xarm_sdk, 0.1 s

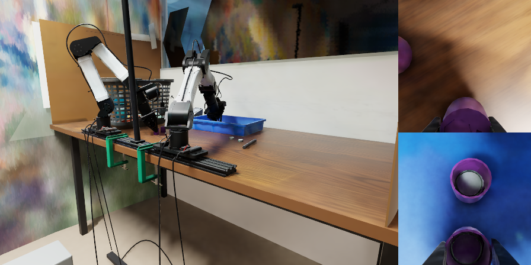R 540 -8 40, 55 7 -83, 15 -99 1, 26. L 199 127 27, 35 -22 -91, -54 -84 0, 26. Camera -519 -792 242, 74 64 -20, 66 -75 0
right.set_servo_cartesian([540.4, -8.4, 40.0, 179.1, -33.9, 9.3])
right.set_gripper_position(221)
left.set_servo_cartesian([199.1, 127.2, 27.5, -179.9, -24.1, -32.5])
left.set_gripper_position(228)

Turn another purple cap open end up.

right.set_servo_cartesian([539.6, -7.3, 29.0, 179.6, -33.1, 9.5])
right.set_gripper_position(169)
left.set_servo_cartesian([199.2, 127.1, 27.6, -179.9, -24.2, -32.5])
left.set_gripper_position(175)
